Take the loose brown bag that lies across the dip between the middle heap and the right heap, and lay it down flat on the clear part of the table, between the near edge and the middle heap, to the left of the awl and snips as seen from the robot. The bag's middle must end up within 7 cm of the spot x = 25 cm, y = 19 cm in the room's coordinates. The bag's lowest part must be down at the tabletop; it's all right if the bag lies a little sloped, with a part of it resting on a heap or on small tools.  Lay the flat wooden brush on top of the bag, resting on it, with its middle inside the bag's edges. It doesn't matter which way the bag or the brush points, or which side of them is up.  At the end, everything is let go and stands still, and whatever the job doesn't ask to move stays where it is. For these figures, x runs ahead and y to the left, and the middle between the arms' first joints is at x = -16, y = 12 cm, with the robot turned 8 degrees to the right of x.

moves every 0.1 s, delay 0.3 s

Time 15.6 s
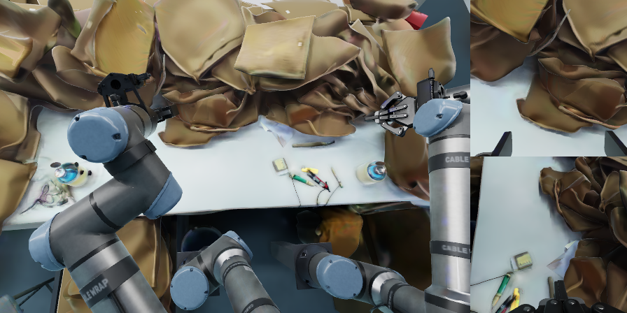C572 R603651327438577516508486599000 L450644329495584555594485531088

L546528585511480482500
L554531583511480480500
L562534581511481479500
L570536577511481478500
L576538571511482477500
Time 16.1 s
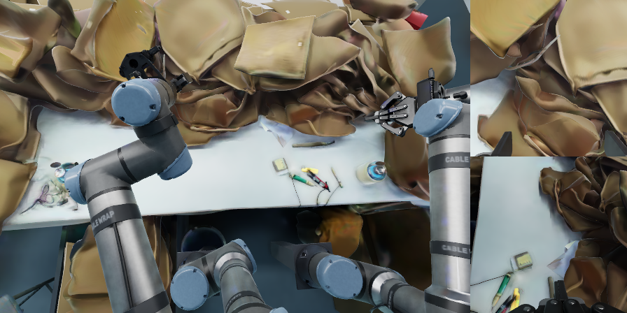C572 R603651326438577516508486599000 L460651354496578562581466547088

L582540565510483476500
L586541558510484475500
L588542551509485474500
L589542544508486474500
L588541536508487475500
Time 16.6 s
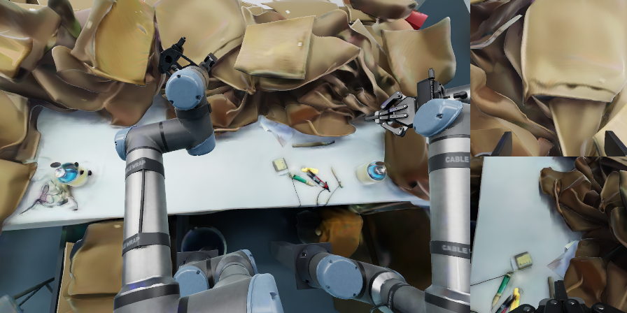C572 R603651326438577516508486599000 L482662376501571570561444556088

L586540529507488476500
L582538523506489477500
L577535517505491478500
L570532512504492480500
L561528508503493482500
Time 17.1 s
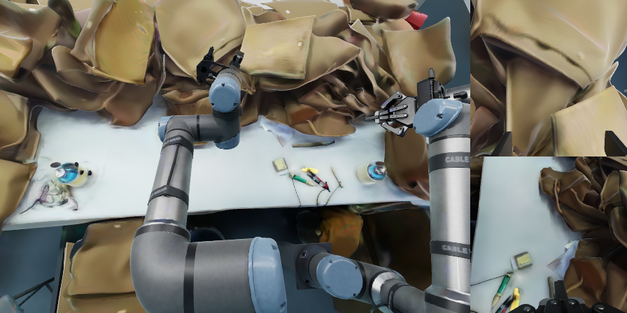C572 R603651326438577516508486599000 L508674388509564576535426558088

L552524505503495485500
L541520503502496488500
L530514502501497491500
L519509501501498494500
L511505501500499497500
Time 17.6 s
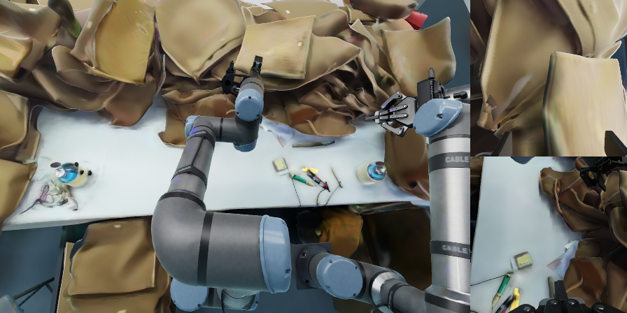C572 R603651326438577516508486599000 L527683391515559579516419557088

L505503501
L502501501
L501501500
hold
hold
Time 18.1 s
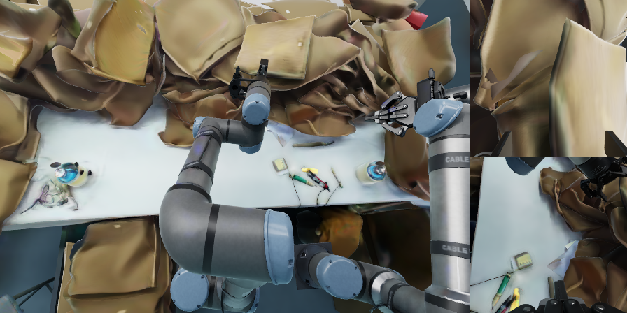C572 R603651326438577516508486599000 L532685391516558580512418557088

L500501501500500500460
L500502501500500500460
L500502502501500500460
L501502503
L501502503501500500470
L501502503500500500484
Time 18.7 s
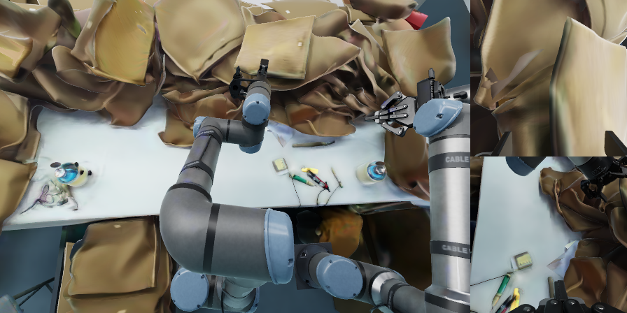C572 R603651327438577516508486599000 L532686391516558580512418557076

L501502503
L500502502
L500502502
L500502502
L500502502
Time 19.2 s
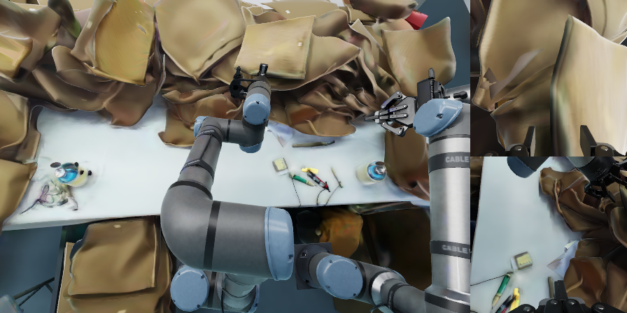C572 R603651327438577516508486599000 L532686392516558580512418556047

L500503503
L501503503
L501503503
L501502503
L500501502
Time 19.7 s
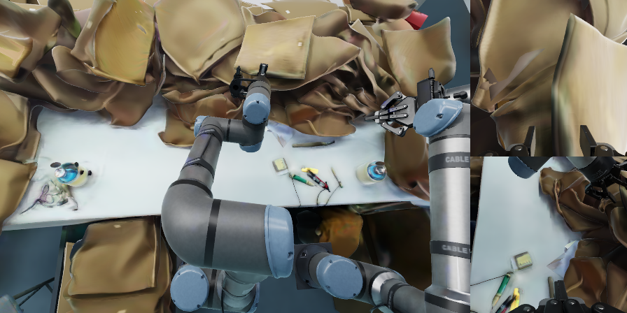C572 R603651327438577516508486599000 L532687393516558580512418557047

L500501502
L500501502
L500502503
L500502503
L500502503
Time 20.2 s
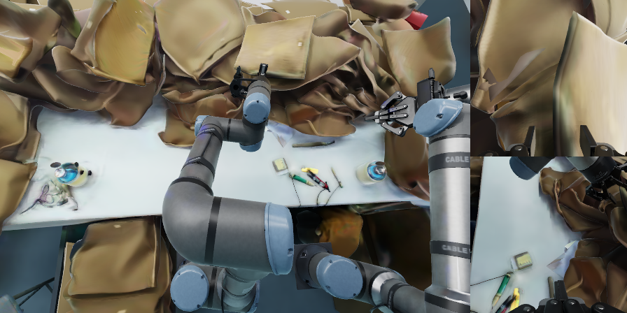C572 R603651327438577516508486599000 L532688393516558580512418557047

L500502503
L501502503
L500501502
L500502502
L500500500
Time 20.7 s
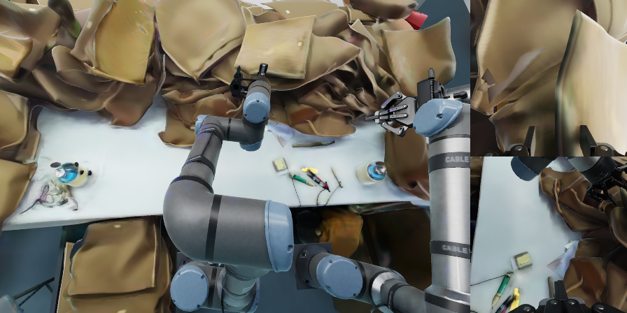C572 R603651327438577516508486599000 L532689394516558580512418557047

hold
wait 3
L499501497
L499503495
L499505493
L498507492
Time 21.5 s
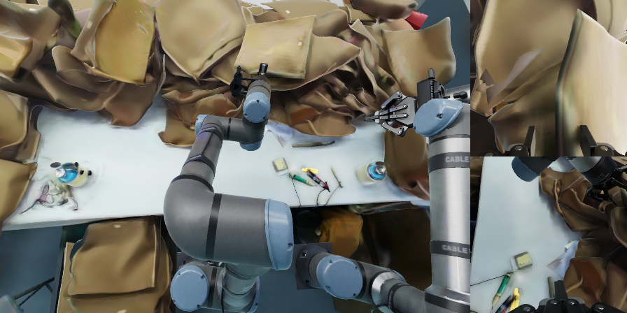C572 R603651327438577516508486599000 L533689395516558580512418557047

L498509491502500500500
L498510491503500499500
L498511491504500499500
L498511491505500499500
L498512491505500499500
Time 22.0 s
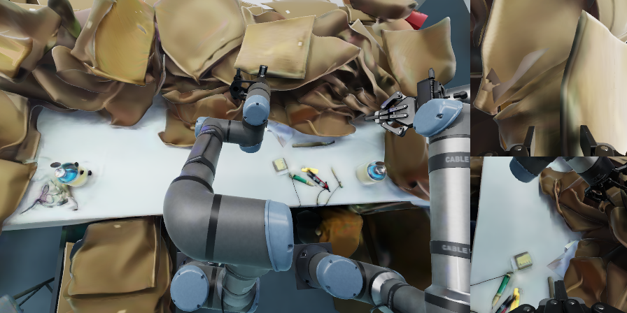C572 R603651327438577516508486599000 L532690393516556581511417555047

L498513490505500499500
L498514490506500499500
L498515490507500498500
L498515490507500498500
L498515490508500498500
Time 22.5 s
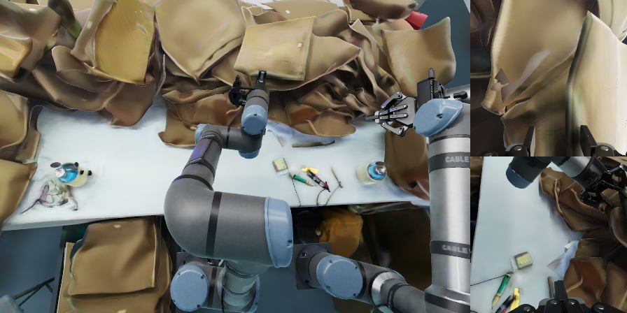C572 R603651327438577516508486599000 L532691390517551585510414550047

L498513491505500499500
L498513492505500499500
L498512492505500499500
L498509494505500499500
L498504494511500498500
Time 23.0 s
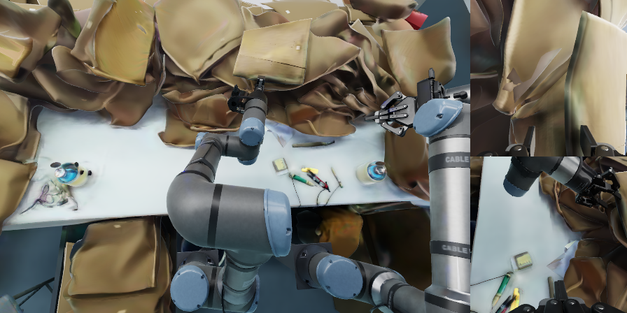C572 R603651327438577516508486599000 L531694388518543588509410542047

L498499494516500497500
L499491500522500496500
L501484505525500495500
L501485506520500496500
L501488505514500497500
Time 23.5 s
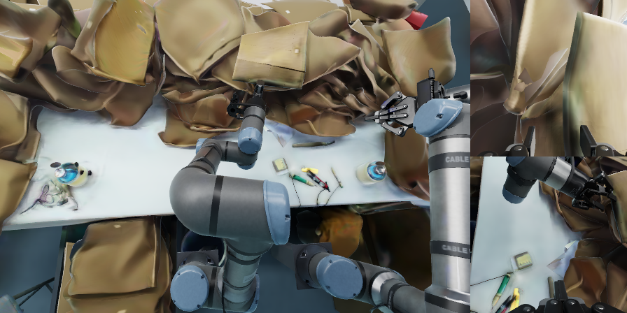C572 R603651327438577516508486599000 L531695386519533592507406532047

L500493503508500498500
L500497501504500499500
hold
hold
hold
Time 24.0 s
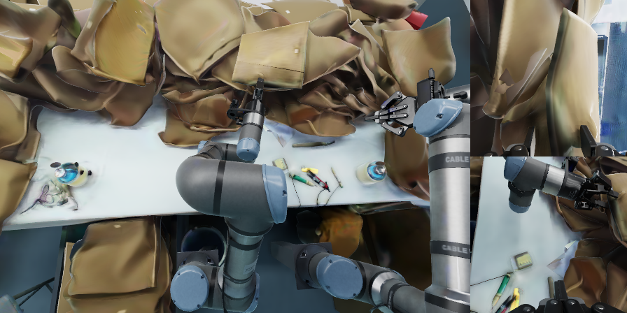C572 R603651327438577516508486599000 L531692387520517597503401516047

hold
hold
hold
L500494506502500500500
L501486511504500499500
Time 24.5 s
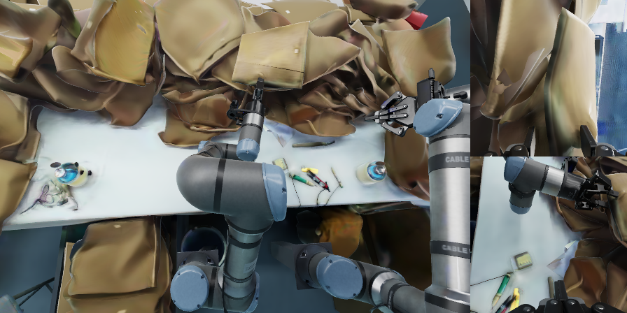C572 R603651327438577516508486599000 L531692388520516597503401515047

L502478513505500499490
L502473512505500499490
L502474510504500499477
L502475509503500499477
L502480506502500500483
L501486504501500500487
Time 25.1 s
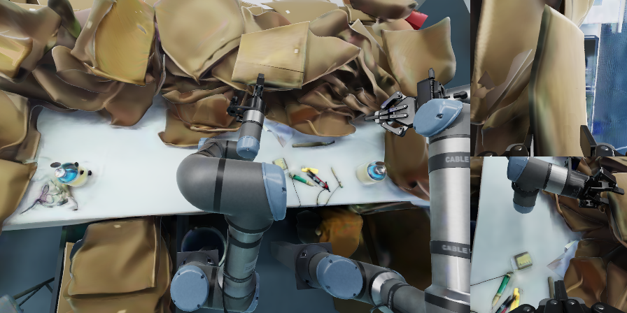C572 R603651327438577516508486599000 L531687391520512597502401512040

L501492502501500500473
L501495501501500500476
L501496500501500500477
L501497500501500500477
L501498499500500500487
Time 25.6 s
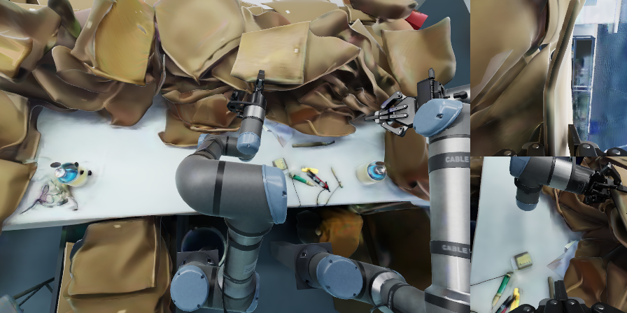C572 R603651327438577516508486599000 L532683392520511597502401511023

L501498499500500500490
L501499499500500500490
L500500500500500500490
hold
hold
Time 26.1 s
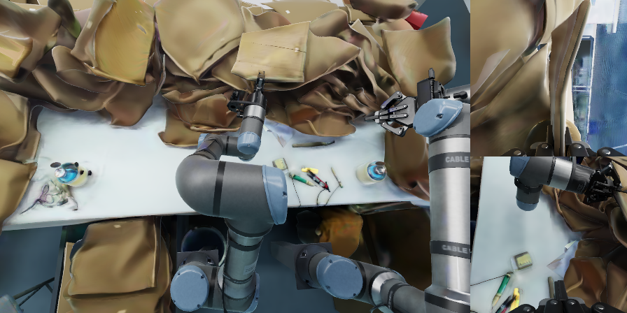C572 R603651327438577516508486599000 L532682392520510598502401510010

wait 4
L499488495498500500490
L498475490496500501490
L496455480493503502490
L495438471490506503490
L494427463489511504490
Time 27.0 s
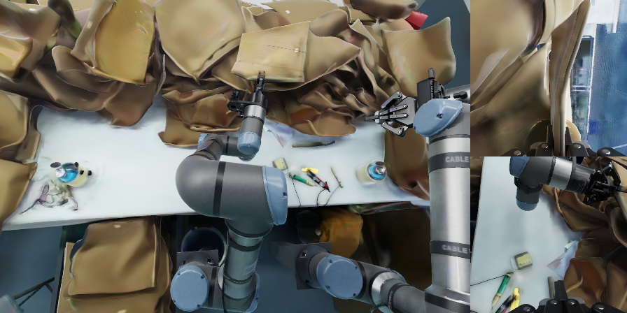C572 R603651327438577516508486599000 L532681392520511597502401511010

L493422457487516505490
L494439464490514504490
L494438461490516505490
L494436459490518505490
L494430455489520505490
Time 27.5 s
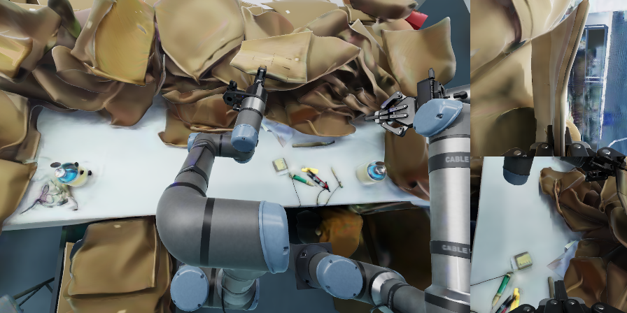C572 R603651327438577516508486599000 L530662383528523593508403521010

L493424452488522506490
L495439461491517504490
L495437460491518504490
L494434458490519505490
L494436460491519505490
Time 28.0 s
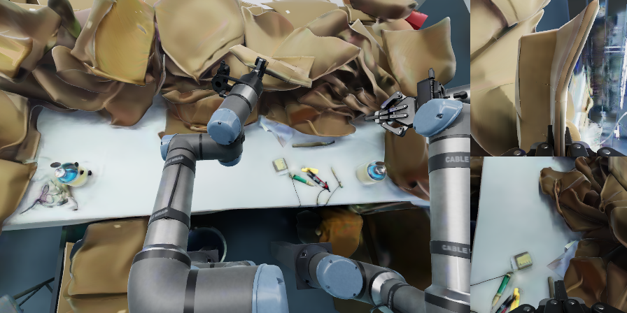C572 R603651327438577516508486599000 L528643371544535583518406530010

L494437461491518505490
L496453470494513503490
L498468480496508502490
L499481488498505501490
L500489494
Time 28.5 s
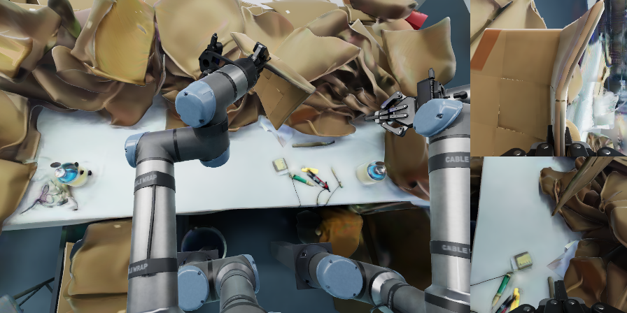C572 R603651327438577516508486599000 L526626360556545569529411535010

L500494497
L500496498
L500497499
hold
hold
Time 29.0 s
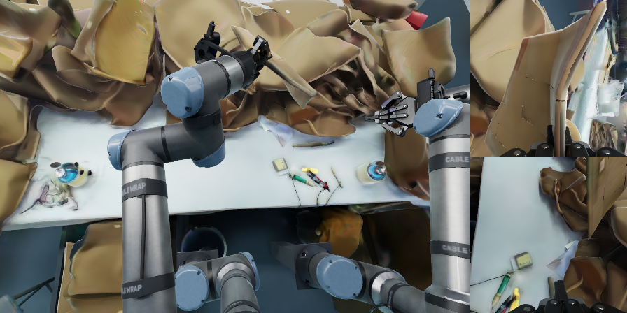C572 R603651327438577516508486599000 L526621357559547566531412535010

hold
hold
hold
hold
hold
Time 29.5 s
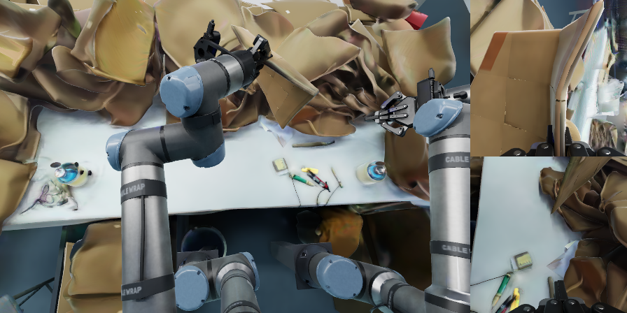C572 R603651327438577516508486599000 L526621357559547566531412535010

hold
hold
hold
hold
hold
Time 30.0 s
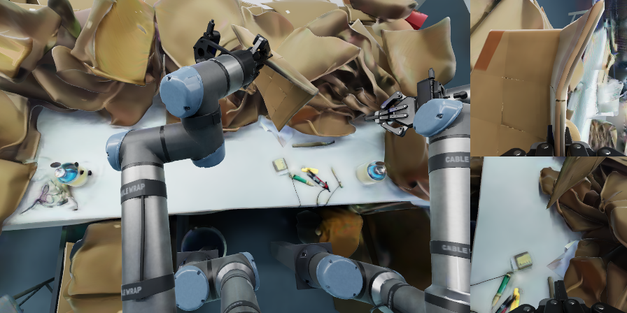C572 R603651327438577516508486599000 L526620357558547566531412535010

hold
hold
hold
hold
hold
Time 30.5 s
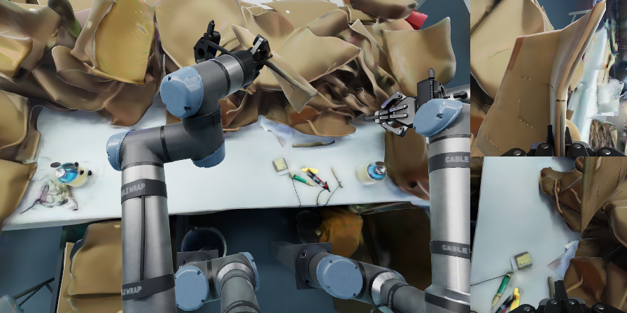C572 R603651327438577516508486599000 L526621357559547566531412535010

hold
hold
hold
hold
hold
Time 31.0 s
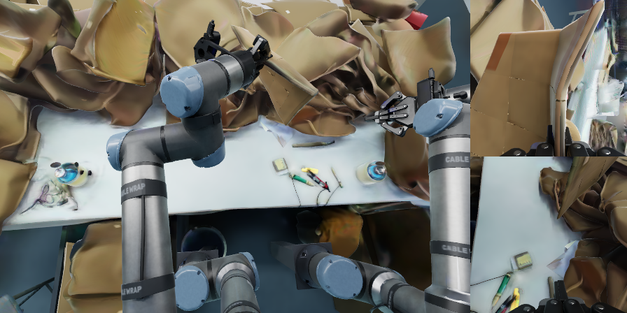C572 R603651327438577516508486599000 L526621357559547566531412535010

hold
hold
hold
hold
hold
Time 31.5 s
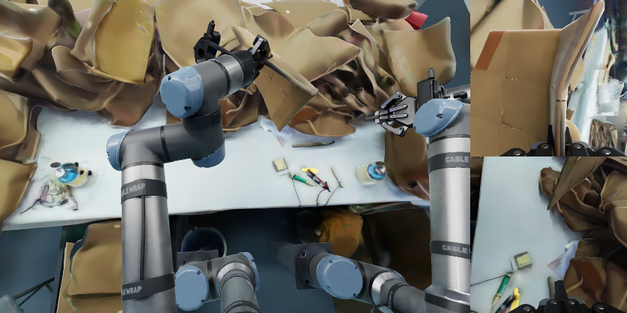C572 R603651327438577516508486599000 L526621357559547566531412535010

hold
hold
hold
hold
L500502499
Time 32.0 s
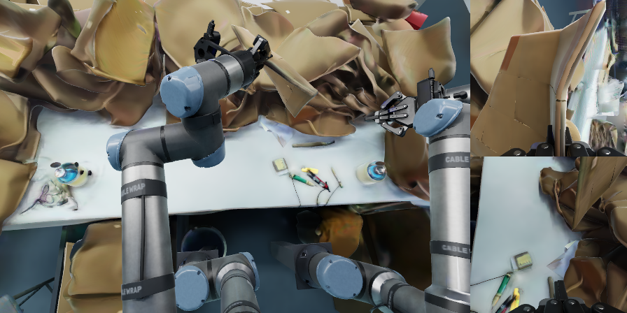C572 R603651327438577516508486599000 L526621357559547566531412535010

L501508498499502502490
L502518496498505504490
L503530494497508506490
L505541490495512508490
L506552487494516509490
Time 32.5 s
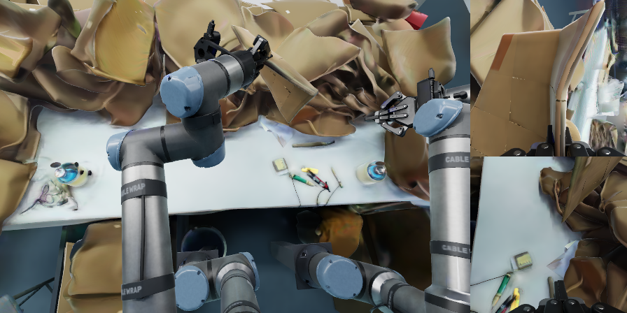C572 R603651327438577516508486599000 L526621357559547566532412535010

L508560482494519510490
L509565477493523510490
L511568472494525510490
L512569467494527508490
L513568463494528507490
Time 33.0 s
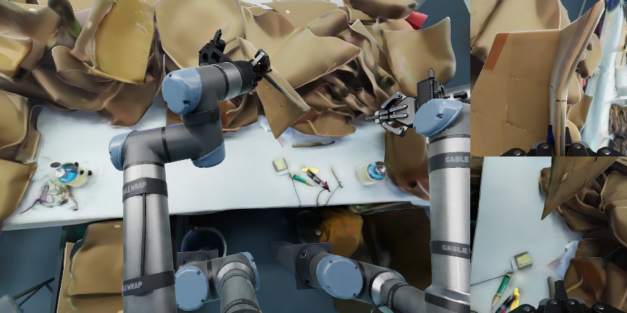C572 R603651327438577516508486599000 L528635353563556554545417533010

L514565460495529504490
L514560458496528502490
L514554457497527500490
L513547458497525498490
L512539461498523497490
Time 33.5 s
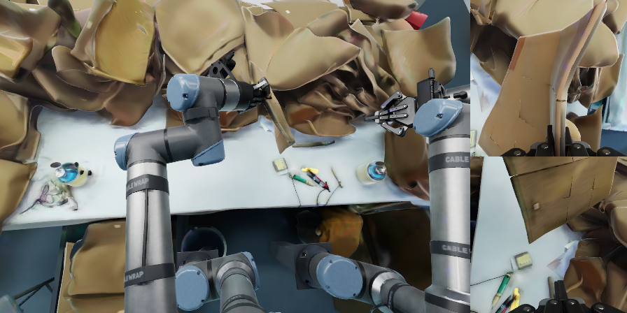C572 R603651327438577516508486599000 L531655343570564531560423522010

L511532465498519497490
L509525471499515497490
L507518478499511497490
L505512486499507498490
L503507491499504498490
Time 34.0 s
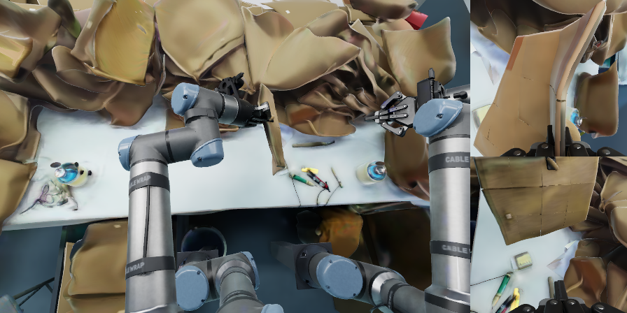C572 R603651327438577516508486599000 L535667331577563512562422509010

L501504495
L501503497
L500502499
L500502499
hold
